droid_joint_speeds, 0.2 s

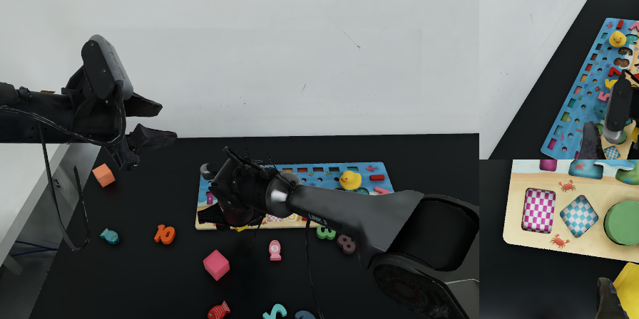R joints 48 141 -113 -16 53 47, 402 61 58, 30 2 -95, 13 -99 2, 32. L joints 4 89 -70 -61 54 102, 395 159 327, 48 -69 -55, -88 -41 -25, 49. Camera 26 40 642, 68 2 -73, -3 -100 -5

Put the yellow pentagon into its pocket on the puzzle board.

[-0.31, -0.21, 0.18, 0.42, -0.05, -1.21, 1.00, 0.00, 0.00, 0.00, 0.00, 0.00, 0.00, 0.51]
